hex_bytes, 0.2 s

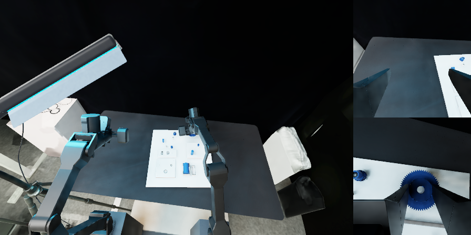R 112 797 581, -2 88 47, 99 -4 13, 29. L -290 574 419, 5 63 78, 100 0 -6, 86. Camera 861, 1 75 66, 100 -1 0

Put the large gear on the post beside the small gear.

8107797D67ED7F37BCFFF800800800800800800002
